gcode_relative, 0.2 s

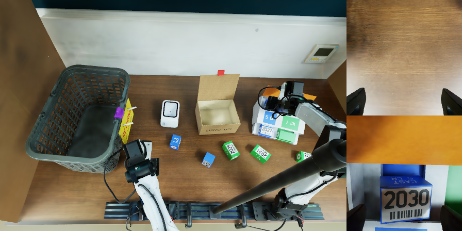R 459 -321 134, 57 -15 -81, -25 -97 1, 74. L 166 294 104, 42 1 -91, 2 -100 0, 75. Camera -119 211 940, 54 -3 -84, 0 -100 4

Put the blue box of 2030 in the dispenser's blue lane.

T1 G91 G1 X-1.9 Y0.6 Z11.4 A0.1 B-0.1 C0.0 S74.4
T2 G91 G1 X0.0 Y0.0 Z0.0 A0.0 B0.0 C0.0 S75.6
